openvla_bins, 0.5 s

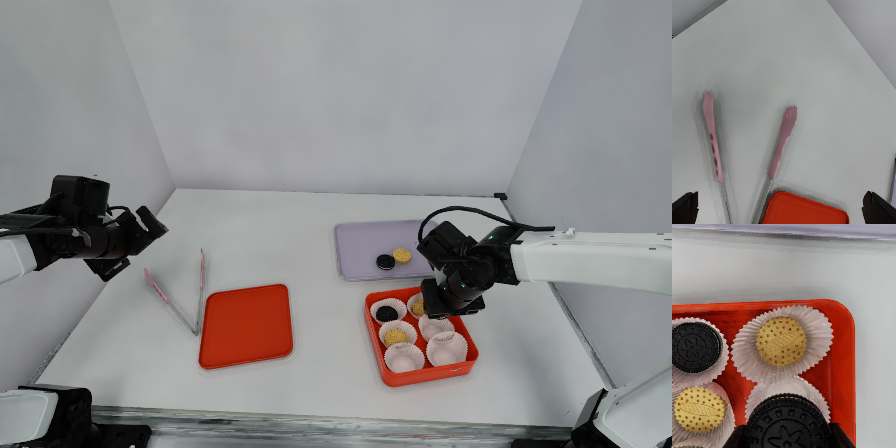R 209 169 681, -4 49 87, 99 -8 9, 46. L -390 42 678, 1 10 99, 75 -66 6, 96. Camera 655, 1 -76 -64

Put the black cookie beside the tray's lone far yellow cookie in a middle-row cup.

132 137 121 128 128 128 79 128 128 128 128 128 128 255
